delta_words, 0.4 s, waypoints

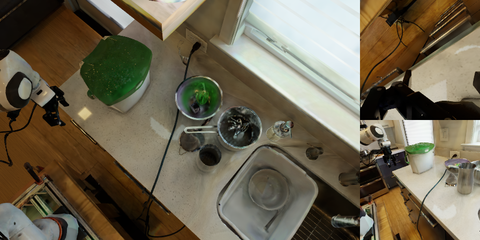R -450 1025 343, 22 95 -22, -7 24 97, 83. Camera 1130, 0 95 30, 100 0 0

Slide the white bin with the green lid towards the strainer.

R right 1 down 14 away 171 tipaway 5 cw 18 tipright 14
